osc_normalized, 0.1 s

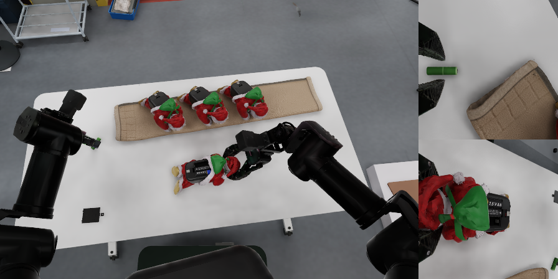R 434 -81 60, -12 63 -77, 98 20 1, 48. L 548 391 31, 26 -12 -96, -42 -91 0, 30. Camera 152 -10 922, 41 -2 -91, -1 -100 1

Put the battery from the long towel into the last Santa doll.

[0.000, 0.000, 0.000, 0.000, 0.000, 0.000, 0.92, -0.001, 0.002, -0.019, 0.000, 0.000, 0.000, 0.37]
